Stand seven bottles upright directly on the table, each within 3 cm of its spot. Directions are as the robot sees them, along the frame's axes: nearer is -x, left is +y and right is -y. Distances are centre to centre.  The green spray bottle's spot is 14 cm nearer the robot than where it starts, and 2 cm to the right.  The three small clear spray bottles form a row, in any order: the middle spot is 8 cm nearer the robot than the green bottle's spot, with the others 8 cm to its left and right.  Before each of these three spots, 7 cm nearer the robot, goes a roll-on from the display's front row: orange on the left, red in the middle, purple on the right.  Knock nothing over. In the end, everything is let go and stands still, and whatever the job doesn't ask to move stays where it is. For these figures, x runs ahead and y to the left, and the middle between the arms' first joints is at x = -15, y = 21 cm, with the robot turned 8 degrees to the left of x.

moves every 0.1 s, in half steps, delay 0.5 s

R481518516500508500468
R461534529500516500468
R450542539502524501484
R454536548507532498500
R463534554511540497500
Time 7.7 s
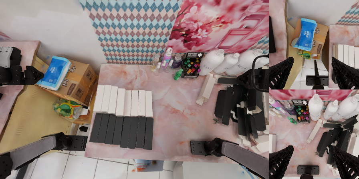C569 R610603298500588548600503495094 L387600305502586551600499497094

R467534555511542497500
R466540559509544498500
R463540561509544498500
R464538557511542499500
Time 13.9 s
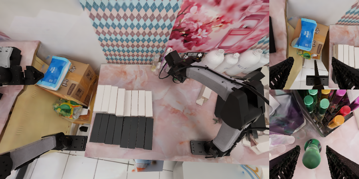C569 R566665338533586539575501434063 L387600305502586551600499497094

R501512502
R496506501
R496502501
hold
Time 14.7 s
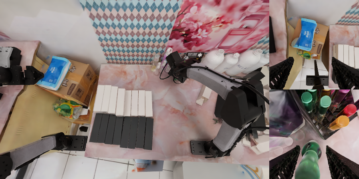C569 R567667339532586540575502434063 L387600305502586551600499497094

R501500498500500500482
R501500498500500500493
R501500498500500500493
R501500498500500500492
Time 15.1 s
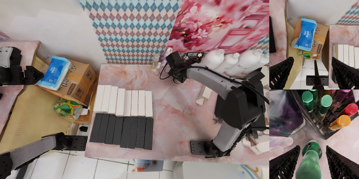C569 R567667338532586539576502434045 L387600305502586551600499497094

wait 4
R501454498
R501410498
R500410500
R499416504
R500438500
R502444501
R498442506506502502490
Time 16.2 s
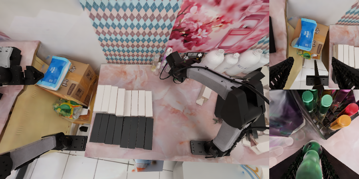C569 R567667338532587538576501435035 L387600305502586551600499497094

R498442508507500504490
R498448508509502504490
R501464502506502502490
R501480502
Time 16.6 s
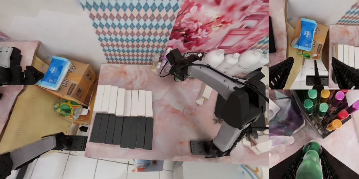C569 R567663338533587536576499435035 L387600305502586551600499497094

R501496504
R502504501
R502506501
R501506502
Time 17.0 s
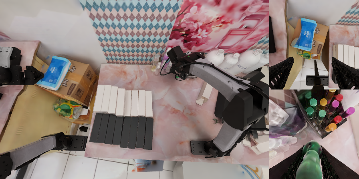C569 R567657338531587539576502435035 L387600305502586551600499497094

R501506502
R501506502
R501506502
R501506502
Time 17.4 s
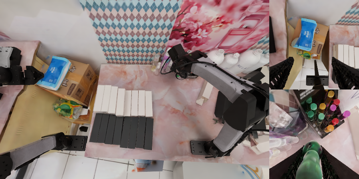C569 R566655338531587539576502435035 L387600305502586551600499497094

R501506502
R501506502
R499506471500494500490
R499506442500488500490
R497504433500486500490
R489486433505474503490
R475476438511462507490
R477484424509452506490
R475490421507446506490
R471500422506444508490
R470506428506444508490
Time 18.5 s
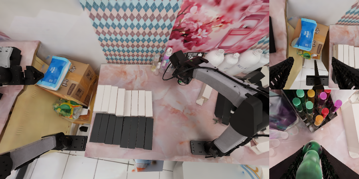C569 R569658328533587536577497436035 L387600305502586551600499497094

R469506452504456509490
R469518469504462509490
R468530479504466509490
R472540472504468507490
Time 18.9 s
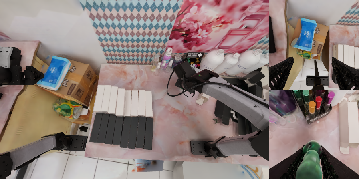C569 R570656314525587543588498453035 L387600305502586551600499497094

R471532476504470509490
R472514490508476510490
R471510501508482510490
R472512503508486510490
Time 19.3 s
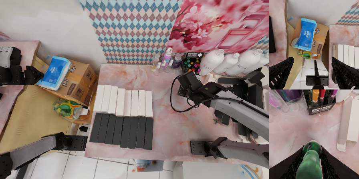C569 R569659306518587546595498468035 L387600305502586551600499497094

R475518502506486510490
R478522498504488509490
R478524498502488509490
R478526498502488507490
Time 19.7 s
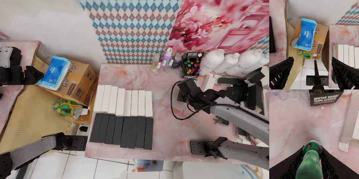C569 R569663303514587547597498475035 L387600305502586551600499497094

R478524498502488507490
R480522497500488506490
R480520497498488506490
R481518495499488504490
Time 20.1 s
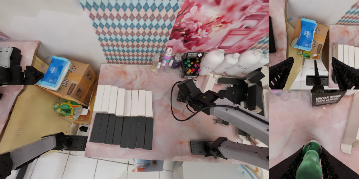C569 R569665303513587548597499475035 L387600305502586551600499497094

R481518495499490504490
R481518495499490504490
R485516496499490504490
R490512497499494504490
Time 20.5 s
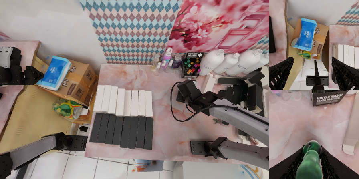C569 R568665304512586550597501476035 L387600305502586551600499497094

R494504500
R497504497
R499504496
R501504496
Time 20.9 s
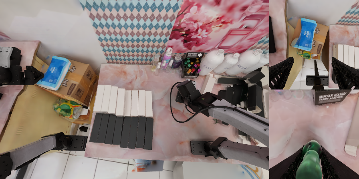C569 R567667303510586549598502479035 L387600305502586551600499497094

R501504496
R501504496
R501504496
R501504496
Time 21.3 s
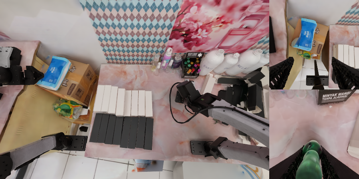C569 R566667304508586550598503480035 L387600305502586551600499497094

R501504496
R501504496
R501504496
R501504496498500499516
R501504496498500499516
R501502498498500499512
R501492504
R502490507
R502490507
R499448496
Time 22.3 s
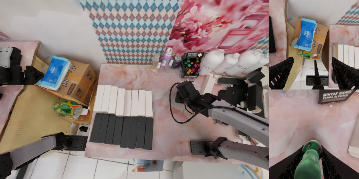C569 R566669303507587549598503481049 L387600305502586551600499497094

R498406485
R495366478
R499342473506504500500
R501364488509492496500
R503396503508478492500
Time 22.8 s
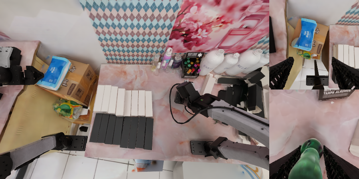C569 R566669302507588548598503481050 L387600305502586551600499497094

R494434530511466489500
R480448553515456490500
R478460552514464495500
R463466569518462501500
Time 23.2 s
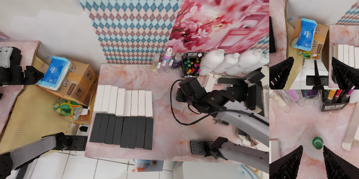C569 R561648302502585552599507484050 L387600305502586551600499497094

R449472582521458506500
R453470576523464508500
R446466585526460511500
R440462592527456513500
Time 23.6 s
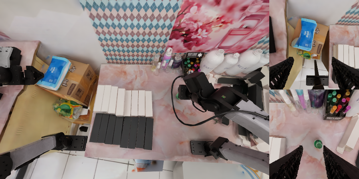C569 R560642305498584555600502501050 L387600305502586551600499497094

R447462583526464513500
R444464587527460513500
R439464589529456516500
R447464583527462515500
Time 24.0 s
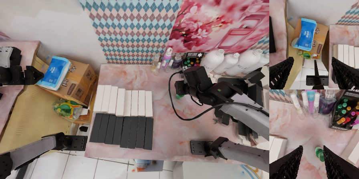C569 R556643313489582556598501518050 L387600305502586551600499497094

R444466587529460516500
R443466582528460518500
R445464581528462518500
R451466574525468515500
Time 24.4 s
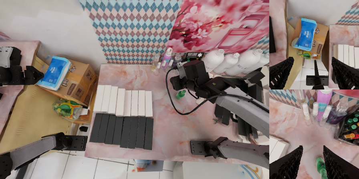C569 R550644322476579557594503535050 L387600305502586551600499497094

R456464565523474514500
R459464560521480514500
R467466553520484511500
R473468547518488511500
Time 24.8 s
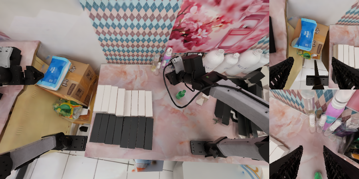C569 R544647332464575556587504550050 L387600305502586551600499497094

R478466546518490511500
R480466544518492511500
R482466545516492510500
R482468545516492510500
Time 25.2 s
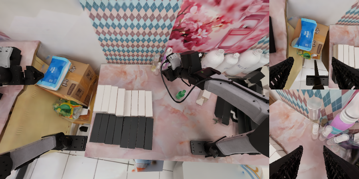C569 R539648337457572555581505558050 L387600305502586551600499497094

R483468541516492510500
R487468534514494508500
R490466530514496508500
R490462528514496508500
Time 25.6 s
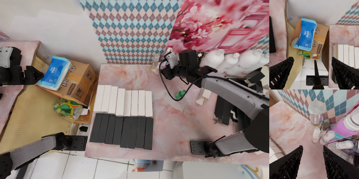C569 R537649340454571554579505561050 L387600305502586551600499497094

R490464528514496508500
R490464528514496508500
R493470525513498507500
R496482515507498506500
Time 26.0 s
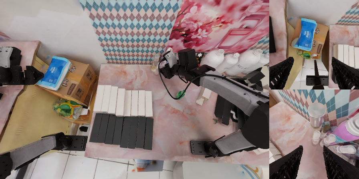C569 R537649342453570554578505562050 L387600305502586551600499497094

R498494506
hold
hold
hold
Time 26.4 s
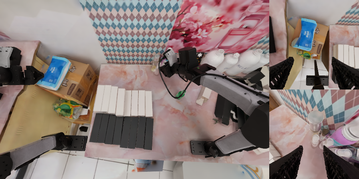C569 R536646344451566557578504563050 L387600305502586551600499497094

hold
R493500513501500498481
R483500524501500498481
R483518524501500498490
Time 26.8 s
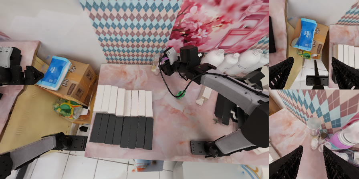C569 R535645345449565557577504564050 L387600305502586551600499497094

R489536511
R494548500
R494544498
R495540497
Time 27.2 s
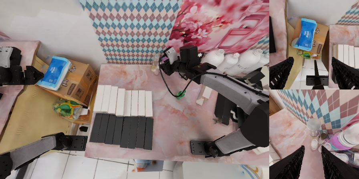C569 R534644348449564558577504564032 L387600305502586551600499497094

R498540493
R501544490495502497500
R501548488493502496500
R502550486493502496500
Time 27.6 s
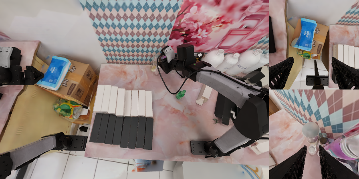C569 R533648351449563558577504564032 L387600305502586551600499497094

R502550486493502496500
R502544484493502496500
R502538484493502496500
R503532482495502497500
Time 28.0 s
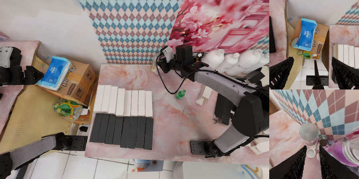C569 R532649352448562559577503564032 L387600305502586551600499497094

R505532483493502496500
R505532483493502496500
R503530482493502496500
R502526484493502496500
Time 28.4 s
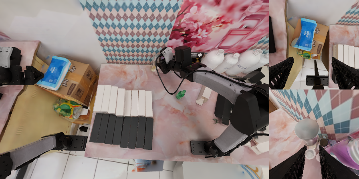C569 R532652353448562559577503564032 L387600305502586551600499497094

R501516490
R500508494
R501506496
R501506496
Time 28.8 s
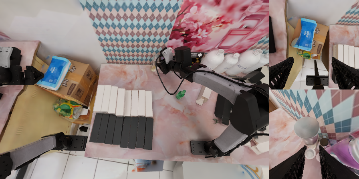C569 R532653352449563558577504564032 L387600305502586551600499497094

R501504498
R501504498
R501504498
hold
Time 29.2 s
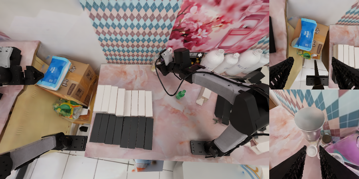C569 R532655351449564557577504564032 L387600305502586551600499497094

hold
hold
hold
hold
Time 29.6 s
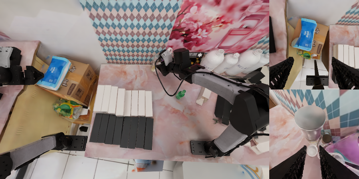C569 R532655351449564557577504564032 L387600305502586551600499497094

hold
R501500498500500500478
R501500498500500500478
R501500498500500500489
R501500498500500500493
R501500498500500500493
R501500498500500500493
hold
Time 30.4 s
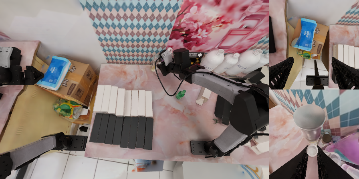C569 R532655351449565557577504563018 L387600305502586551600499497094

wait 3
R502452499
R502404499
R502406499
R499410502
R499418504509500504490
R498428508509500504490
R497426512513500506490
R494422515515500506490
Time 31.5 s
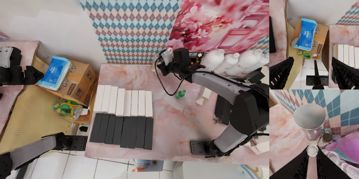C569 R533654350451568554577505563017 L387600305502586551600499497094

R494426515515500506490
R497446512511500505490
R498478506
R502508501
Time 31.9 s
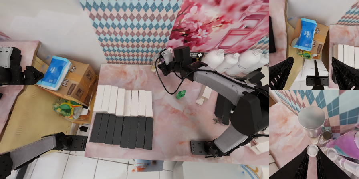C569 R533653348452570553577506563017 L387600305502586551600499497094

R502516499
R502514501
R502514501
R502514501
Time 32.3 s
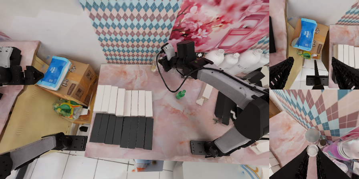C569 R532642351449564558577504563017 L387600305502586551600499497094

R502514501
R500514500
R500514500
R500512500
R502512501
R525488467498502499490
R550464435498506499490
R566454416500508500490
R572428422506510502490
R573428437507512504490
R555458455504510501490
R559486449498510499490
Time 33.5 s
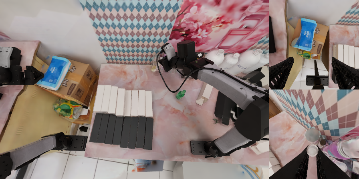C569 R534645347450567555577505563017 L387600305502586551600499497094

R566498445498510499490
R581496435498512499490
R563482450502510501490
R558478453504508501490
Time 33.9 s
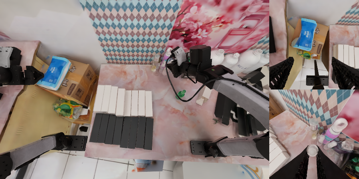C569 R543634336451564560580504560017 L387600305502586551600499497094

R561488450502508501490
R577500438500508500490
R558496447
R550492445502502501490
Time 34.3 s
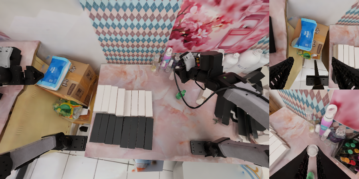C569 R554635329456565561583504555017 L387600305502586551600499497094

R550496443502500501490
R564502432500502500490
R548498442
R538498436500498500490
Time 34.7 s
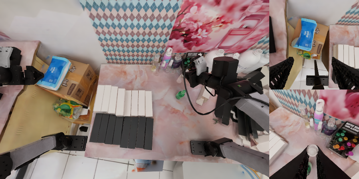C569 R565633322460565565587504549017 L387600305502586551600499497094

R534504426498498499490
R544508412498500499490
R529506429
R514508425498498499490
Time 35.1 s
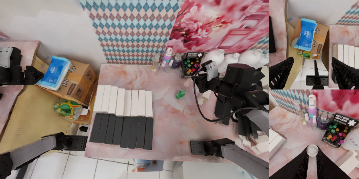C569 R574632315464564568590504544017 L387600305502586551600499497094

R500514415496498499490
R500516399496500499490
R501512419
R501534428494506498490
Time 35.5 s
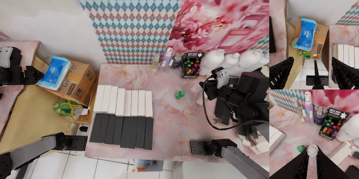C569 R582631306467563570591504540017 L387600305502586551600499497094

R496560429490508499490
R494578420489510501490
R502578438494514500490
R507576465496514501490
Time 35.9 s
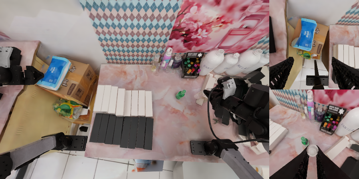C569 R582630294466561572591503541017 L387600305502586551600499497094

R510574484496514501490
R510562494498514499490
R503536503506510502490
R501514511510508503490
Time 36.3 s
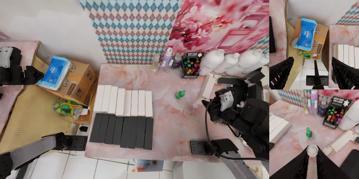C569 R580638283467562571592503540017 L387600305502586551600499497094

R504508516512508503490
R502506515514504504490
R501508513514502504490
R499508512512502503490
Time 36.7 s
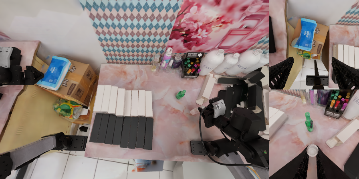C569 R581651279471568567593505536017 L387600305502586551600499497094

R496506514512500503490
R496506514512502503490
R499506512510502503490
R500506508508502502490
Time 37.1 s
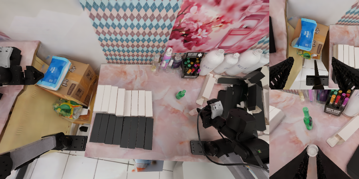C569 R581654279472568568594505534017 L387600305502586551600499497094

R501506504506502502490
R501506504
R501506502
R501506502
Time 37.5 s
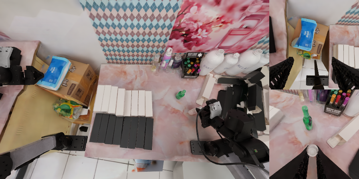C569 R581655280472566570594504534017 L387600305502586551600499497094

R501506502
R502506501
R501506498
R501506496
